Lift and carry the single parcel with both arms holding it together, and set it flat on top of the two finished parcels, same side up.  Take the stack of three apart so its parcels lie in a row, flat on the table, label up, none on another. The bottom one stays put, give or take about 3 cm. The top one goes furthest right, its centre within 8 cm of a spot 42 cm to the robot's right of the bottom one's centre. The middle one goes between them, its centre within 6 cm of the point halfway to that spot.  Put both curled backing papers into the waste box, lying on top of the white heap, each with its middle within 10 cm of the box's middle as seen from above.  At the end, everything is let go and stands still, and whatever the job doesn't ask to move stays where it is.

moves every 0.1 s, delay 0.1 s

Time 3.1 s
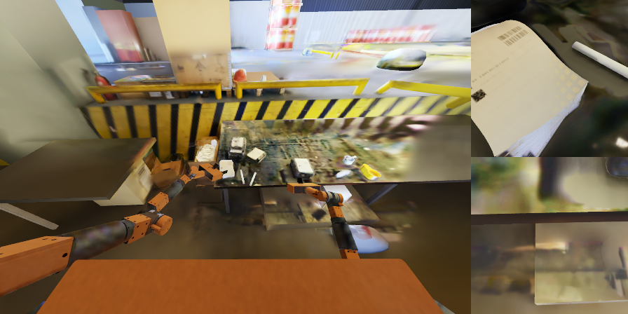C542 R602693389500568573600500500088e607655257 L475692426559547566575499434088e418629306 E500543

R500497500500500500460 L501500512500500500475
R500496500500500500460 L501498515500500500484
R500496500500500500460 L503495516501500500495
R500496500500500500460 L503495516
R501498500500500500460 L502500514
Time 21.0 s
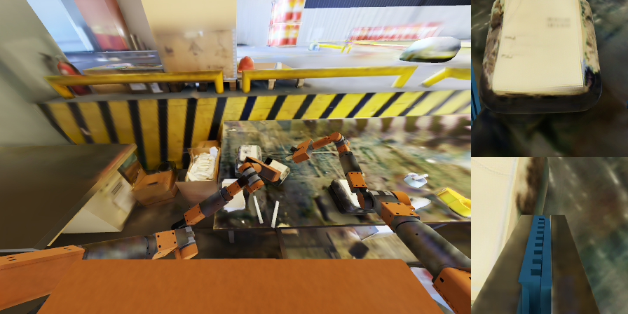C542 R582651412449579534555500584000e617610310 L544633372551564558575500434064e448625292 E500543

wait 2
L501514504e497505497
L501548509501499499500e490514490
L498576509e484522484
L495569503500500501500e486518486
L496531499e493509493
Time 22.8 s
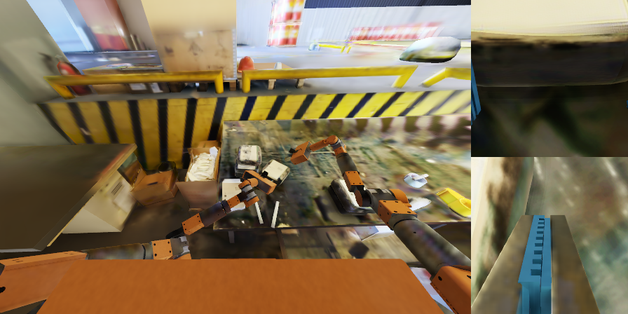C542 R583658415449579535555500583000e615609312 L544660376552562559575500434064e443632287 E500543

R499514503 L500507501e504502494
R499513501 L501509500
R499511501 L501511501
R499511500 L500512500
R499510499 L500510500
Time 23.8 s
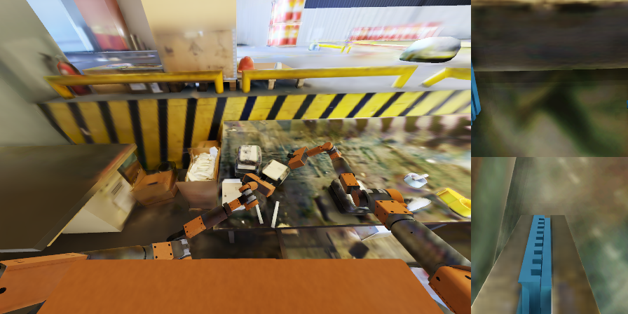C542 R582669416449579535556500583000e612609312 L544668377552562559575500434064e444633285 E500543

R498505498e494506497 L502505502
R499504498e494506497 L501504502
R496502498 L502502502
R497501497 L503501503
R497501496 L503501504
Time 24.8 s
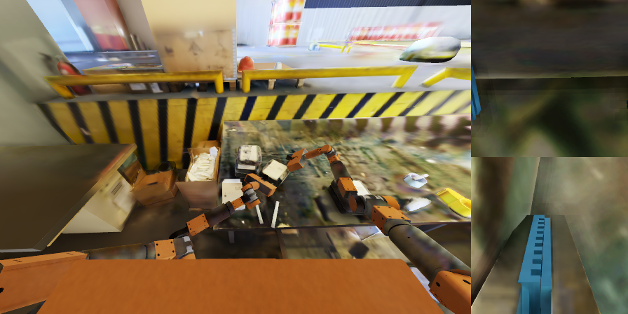C542 R580670414449578536556499583000e611614309 L547671379551563558575500434064e447630286 E500543

R496501497 L503500504
R496501497 L502500503
R497502497
R498502497
R498501498
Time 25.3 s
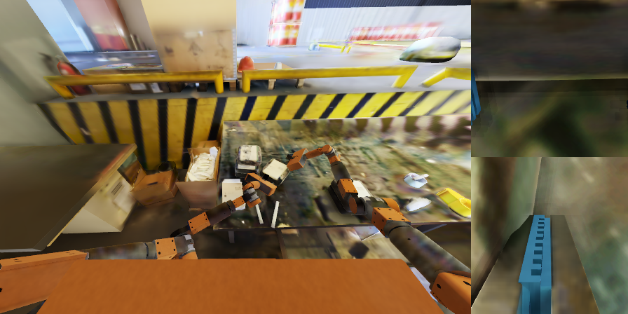C542 R581669414450578538558498582000e611615308 L547672380551563558575500434064e448629287 E500543

R497501498
R497501498
R497501498
R498502498
R497502498
R497502498
R498501498
R497501498
R497501498
R498502498
R497496498 L501494500
R497489498 L501488500
R498487498 L501485501
R498488499 L501484501
R499488499 L501483501
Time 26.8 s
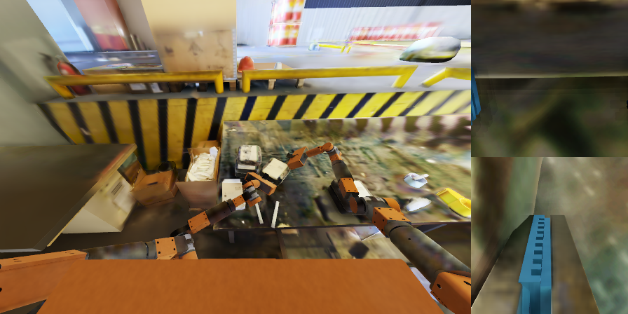C542 R580665414449578537557499582000e611615308 L547669379550564558575500434064e448629287 E500543

R499487499 L501484501
R498487499 L501484501
R498487499 L501483501
R498487499 L501483502e497496508
R498486499 L502483501e497496508
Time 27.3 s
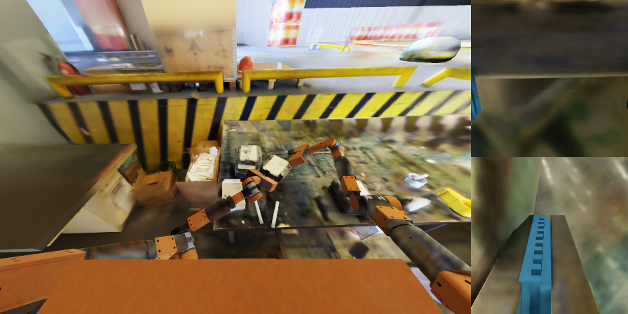C542 R580658414449578537557499582000e612614309 L547662379550564558575500434064e448628289 E500543

R499487499 L501484502
R499494499 L501490501
R498499499 L501495501
R498501498 L501497501
R498501498 L501498501
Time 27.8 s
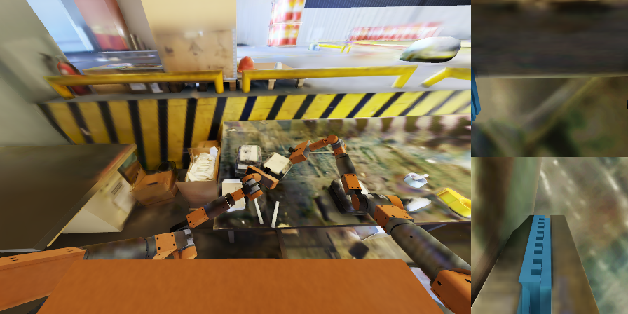C542 R580654414449578537557498582000e613612310 L547657380550564558575500434064e447627291 E500543

R498501499 L501498501
R498501499 L501498501
R498501498 L501498501
R498501498 L501498501
R498501499 L502498500
R498502499 L501498501
R498502498 L501498501
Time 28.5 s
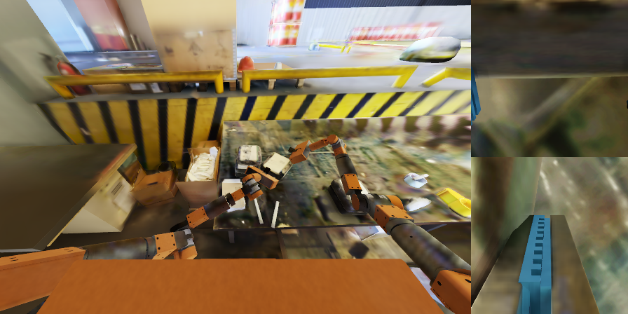C542 R580654414449578537558499582000e613613309 L547657380550564558575501434064e448627291 E500543

R499501498 L501498501
R498501499 L501498501
R502497496 L504494499500502499500
R506494492500501500500 L507490497
R508493492 L508488497501502500500
R507494492500501500500 L508489496
R507494492500502501500 L507489497500502500500
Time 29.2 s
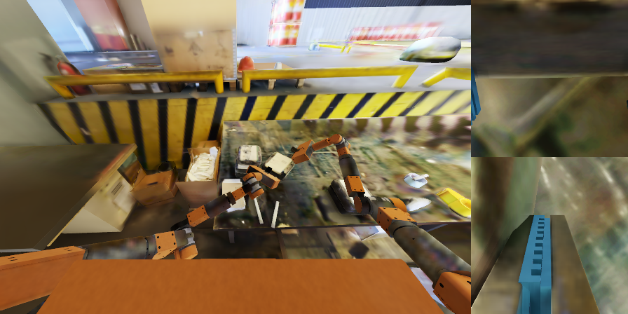C542 R583651411450578538559498581000e615614307 L549655378552564556573501432064e448625292 E500543

R507494492 L508489497500503499500
R508494491499502500500 L508488497500503499500
R508493491499503500500 L508488497500503500500
R507493492 L508487497500503500500
R507494492500502500500 L507488497500503500500
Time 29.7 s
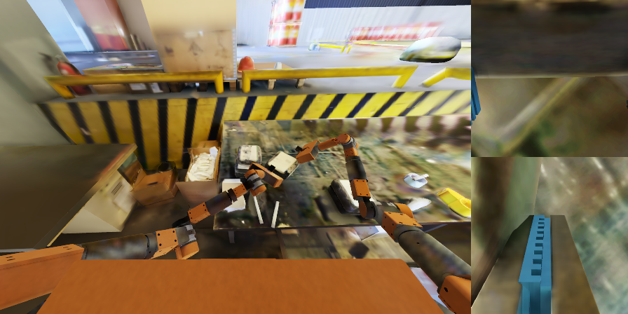C542 R588647408452578540563500577000e619616304 L552650376554565553570500428064e449623294 E500543

R506494492 L507490497
R507496491500503501500 L507491498501504500500
R508497490499505501500 L506491499500506500500
R508497490499506501500e500510490 L505490501500507500500
R508496490500505501500e500510491 L505490501500507500500
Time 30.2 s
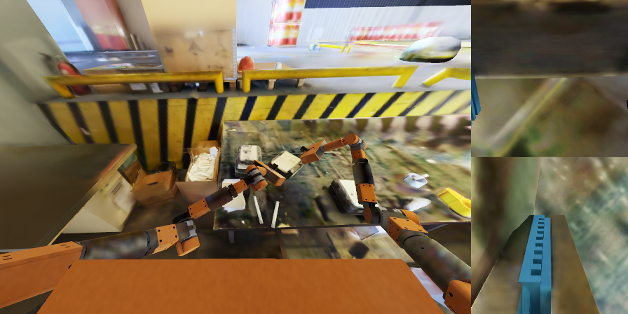C542 R592644404454577543569501573000e622619301 L555647374557566549565500424064e450620296 E500543

R507497490500505501500 L505491500500506500500
R507498489499506501500 L505492501501507501500
R507499489499507501500 L504492502501508501500
R507499489499507501500 L504492503500508501500
R505499490499506501500 L504493502500507500500
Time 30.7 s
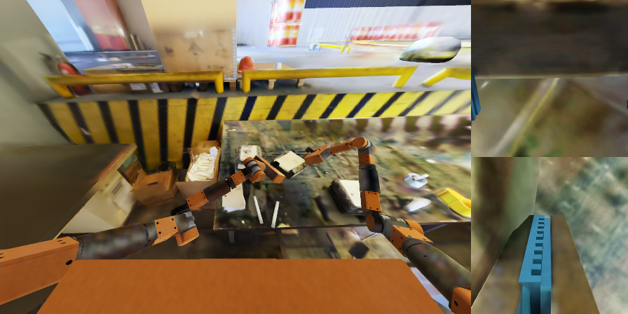C542 R598642398459577549578503562000e623624295 L556644374562568539553500415064e448615302 E500543

R503500493500503500500 L503494502501505500500
R502500493500503500500 L503495502501505500500
R503499492499505501500 L504495502500505500500
R503500492499504501500 L504495502500505500500
R502500493500503500500 L503495502500505500500
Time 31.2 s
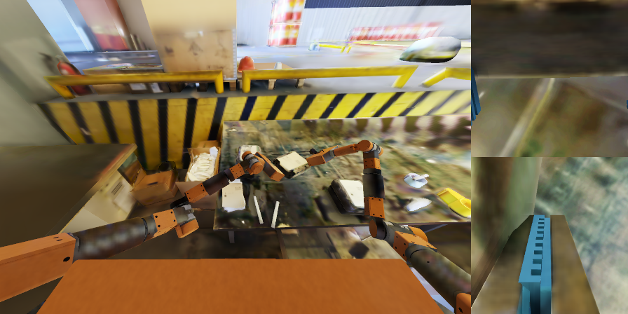C542 R601641394463577552584505554000e624627291 L557642375565569532545500410064e448611306 E500543

R502500494500503500500 L503495502500504500500
R501500495500503501500 L503495502501504500500
R501500495500503501500 L504495501500504500500
R500501495 L503496501500503500500
R500500496499502500500 L503496501501502500500
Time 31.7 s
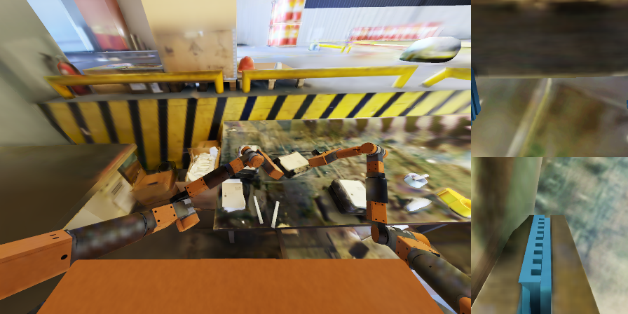C542 R603641392466577554588506548000e625629287 L558641376566570527538500407064e448606309 E500543

R500500496 L504496500500503499500
R499500496500502500500 L504496500500503499500e498491507
R500500496 L503496501501503500500e498490507
R500500495500502501500 L502496502501503500500
R500500496 L503496501500503500500
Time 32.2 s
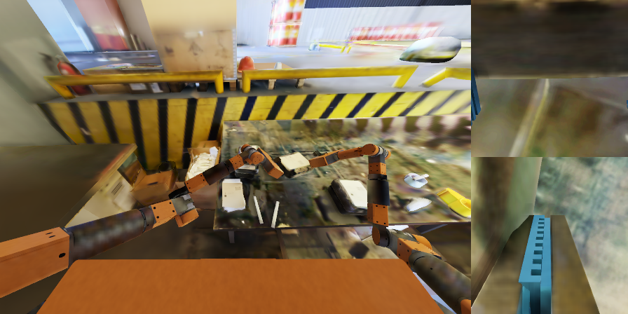C542 R605640390468577555590506543000e625630286 L559640376567570524533500406064e448603311 E500543

R499500496500502500500 L504497501500503500500
R500500496500502500500 L504496501500503500500
R500500495500502501500 L503496501500503500500
R499500496 L503496500
R498501498 L503497500
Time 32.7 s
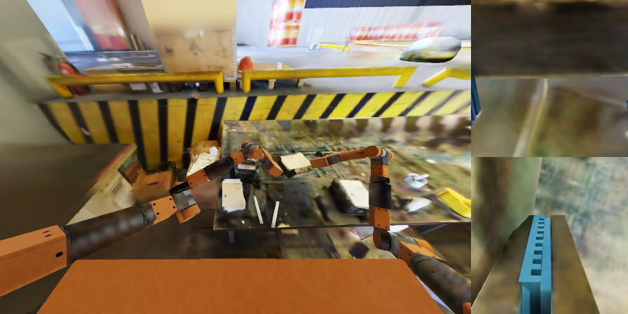C542 R606640388470577557592507539000e625631284 L559640376568571520528500404064e449599313 E500543

R498501499 L503498500
R497500499 L502498500
R497500499 L502498500
R497501499 L502498500
R497501500 L502497500
R497500500 L502497499
R497500499 L502498500
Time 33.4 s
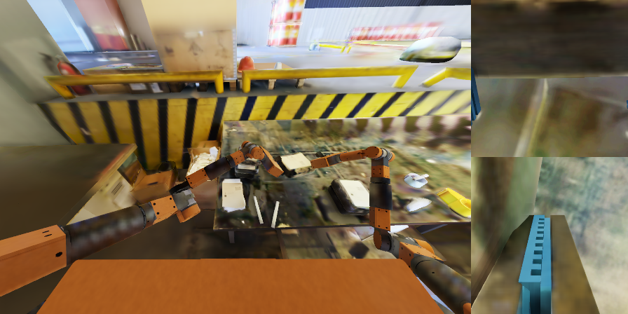C542 R606640388470577557592507538000e626631283 L560639376568571519528500404064e449599313 E500543

R497500499 L502498500
R497501499 L502498500
R497501499 L503498500
R497500500 L502498500
R497500500 L502498500
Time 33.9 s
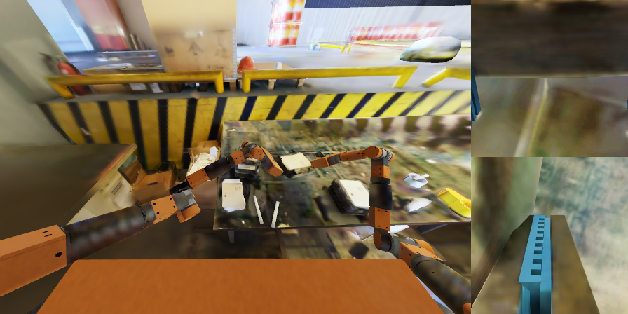C542 R606640388470577557592507538000e626631283 L560640376568571519528500404064e449599313 E500543

R497501499 L502497500
R497501499 L502498500
R497500499 L502498499
R497500500 L502498500
R497500500 L502498500
R497501499 L502498500
R497501499 L502497500 B502499495
R497500499 L502498500 B503497489
R497500500 L502498499 B503495484
R497501500 L502498500 B503493482
R497501499 L503498500 B503493480
R497500499 L502498500 B504492480
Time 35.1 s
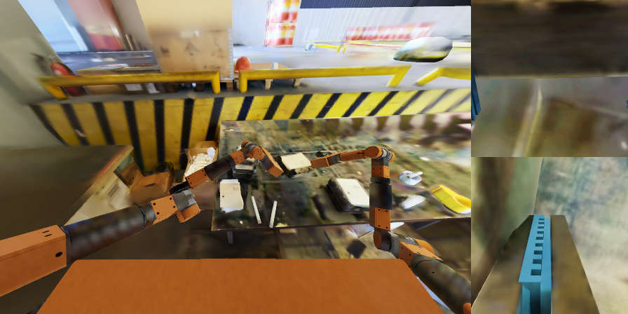C542 R608641388470577557592507538000e628632284 L562640377568571520528500404064e451600313 E500543

R497500499 L502498499 B504493480
R497500499 L502498499 B504492480
R497500500 L502498500 B504492480
R497501500 L502498500 B503492480
R497501499 L502498500 B503493480
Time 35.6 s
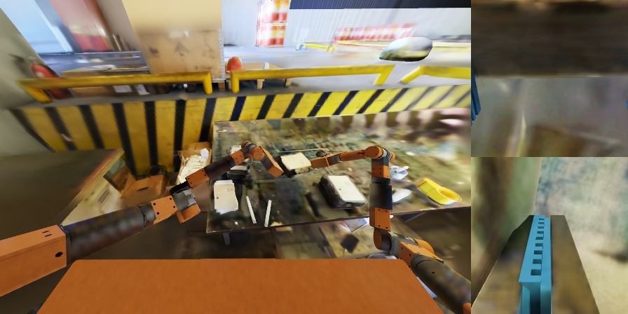C542 R609639389469577557592507540000e630630285 L563639377567571520529500404064e453598312 E500543

R497501499 L502498500 B503493480
R497500500 L502498500 B504493480
R497500500 L502498500 B504492480
R497500499 L502498500 B504492479
R497501499 L502498500 B504492479
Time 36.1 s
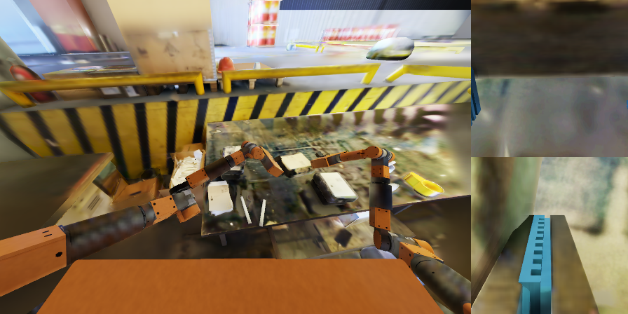C542 R608637391470577557592507538000e627628287 L561636380568571520528500404064e451595316 E500543

R497501499 L502497499 B504492479
R497500499 L502498500 B504493480
R497500500 L502498500 B503493480
R497501500 L502498500 B503493480
R497501499 L503498500 B503493480
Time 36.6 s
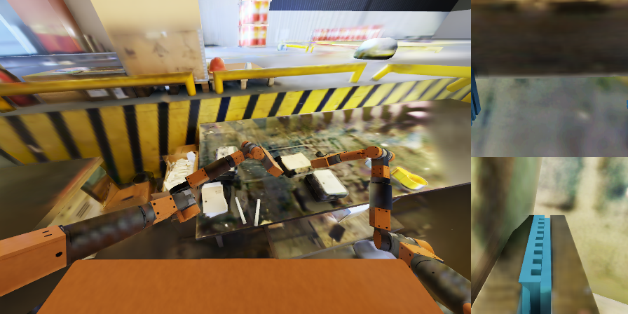C542 R609640390470577557592507539000e629631286 L562639379568571520528500404064e452598315 E500543

R497500499 L502498500 B504492480
R497500500 L502498499 B504492480
R497501500 L502498500 B504492480
R497501499 L502498500 B504493479
R497500499 L502498499 B504493479
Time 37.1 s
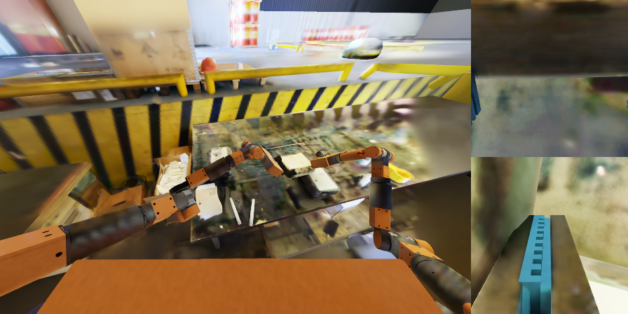C542 R611642385471577558593507537000e629633281 L564641375568571518526500403064e453601313 E500543

R497500499 L502498500 B504493480
R497501499 L502498500 B504493480
R497501500 L502498500 B504492480
R497500500 L502498500 B503492480
R498500499 L502498500 B503492480
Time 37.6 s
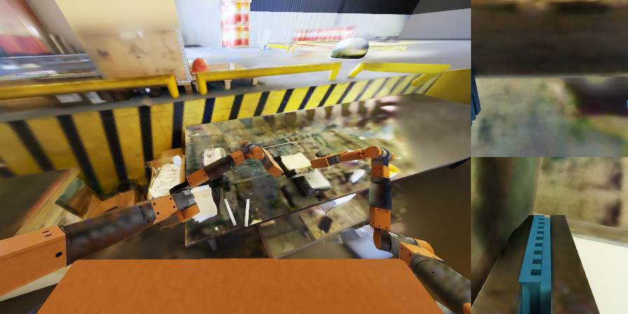C543 R612641386470577557592507539000e632632282 L566641375568571520528500404064e455600311 E500543

R497501499 L502497500 B504493479
R497501499 L502498499 B504493479
R497500500 L502498500 B504493480
R497500500 L502498500 B504493480
R497500499 L502498500 B503493480
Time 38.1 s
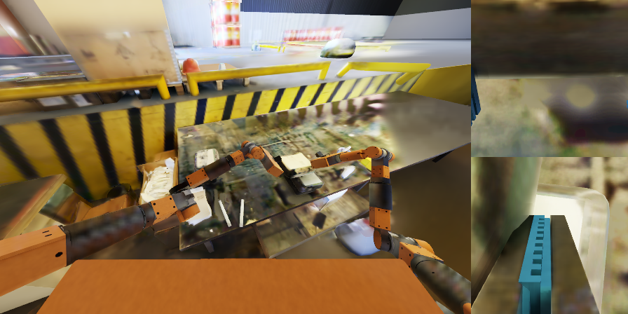C542 R610639383470577557592507539000e629630279 L563638372568571520528500404064e453597308 E500543

R497500499 L502498500 B503493480
R497500500 L502498500 B504492480
R497501500 L502498500 B504492480
R497501499 L502498499 B503494485
R497501499 L502498499 B502497491
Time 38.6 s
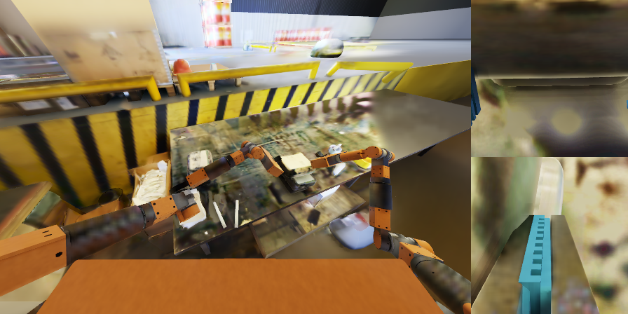C542 R611643382470577557592507538000e630634278 L565642371568571519528500404064e454602308 E500543

R497500499 L503498500 B501499495
R497500499 L503498500
R497500500 L502498500
R497500500 L502498500
R497501499 L502497500
R499503499500500499500 L504500500500501499500
R501504499 L506503499
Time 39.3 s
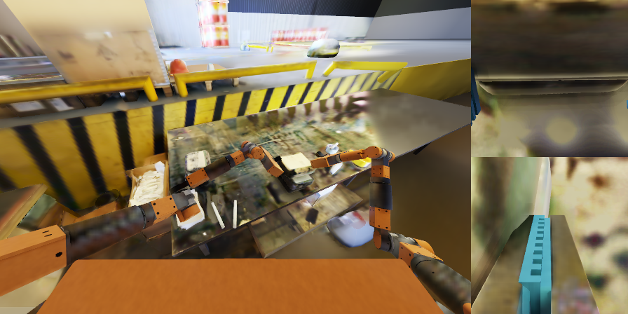C543 R606641385470577557592507538000e625632281 L559641373568571519528500404064e449600309 E500543

R501505498 L506503499
R501505498 L506502499501501499500
R501504498 L505502499
R500504499 L505501499
R500504499 L505501499
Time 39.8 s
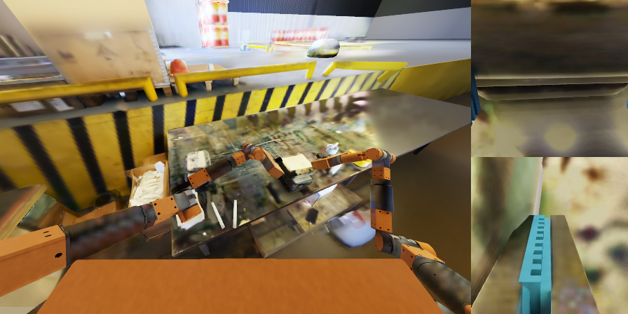C543 R607643384471577557592507538000e626633279 L561643373568571519527500404064e450599309 E500543

R500504498500500500500 L505502500e499497502
R500504498 L505501500500501498500e499496503
R500504499 L504501500
R500503499 L504501500
R500503499500500499500 L505501499
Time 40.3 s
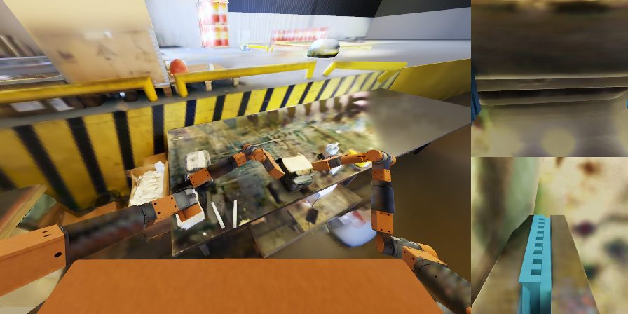C543 R609645384472577557593507537000e626634278 L562645373569570518526499404064e451598309 E500543

R500503499 L505501499
R500503499 L505502499
R500504498 L505502499
R499503499 L504500499
R497501499 L503498499
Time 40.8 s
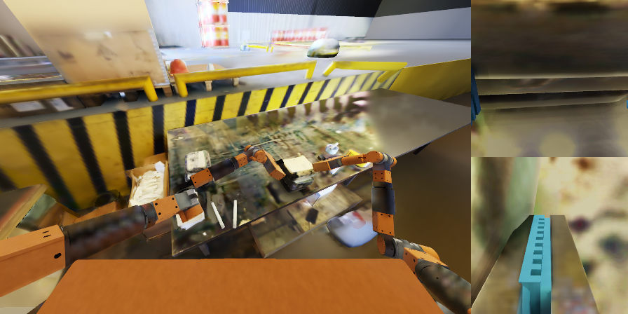C543 R610646384473577558593506536000e627634277 L564647373569570518526500403064e452598309 E500543

R497501499 L502498500
R497501500 L502498500
R497501500 L502498499
R497501499 L502498499
R497500499 L502498500
R497500499 L502498500
R497501499 L502498499
R497501500 L502498500
R497501500 L502498500
R497501499 L502498500
R497500499 L502498500
R503500501 L497497498
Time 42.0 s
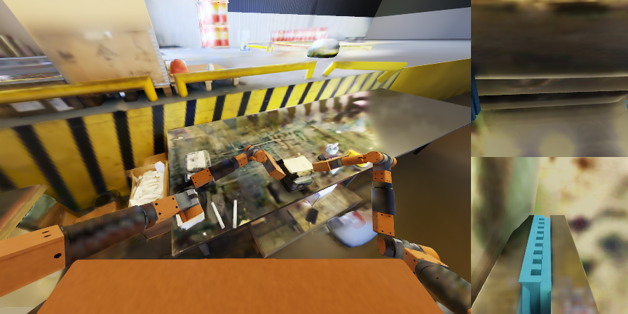C543 R610646384473577558593506536000e627634277 L564647373569570518526499403064e452598309 E500543

R509501503 L491496496
R511500503 L489496496
R507494502 L492494498
R503488501 L496489500
R502486501 L498486500
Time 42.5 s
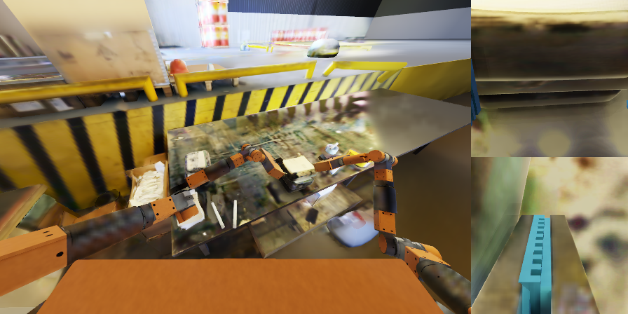C543 R611646384471577556592507539000e628633278 L562642372571568519526499403064e448601310 E500543

R502486501 L499486500
R501486501 L499487500
R501486500 L499487500
R501486500 L499486501
R501486501 L499485501
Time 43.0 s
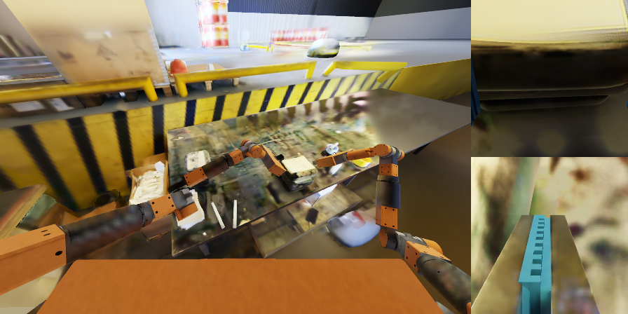C543 R612639384471577556592507539000e629630281 L561635371571568518526499403064e447599311 E500543

R501486501 L499486500
R502486501 L499487500
R502486501 L499486500
R501491501 L499491500
R500497500 L500497501
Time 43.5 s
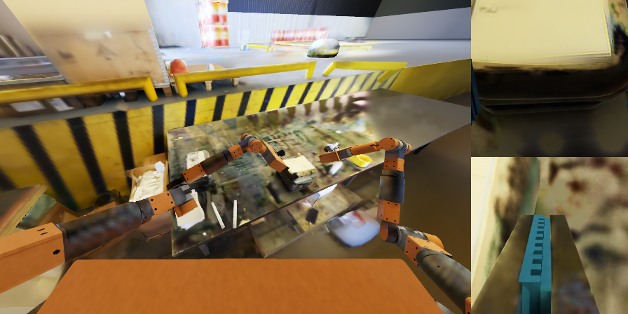C543 R613632384471577556592507539000e630627285 L561628371571568519526500403064e446597312 E500543

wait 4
B503504504
B505508508
B507512512
B508515513
B508517515
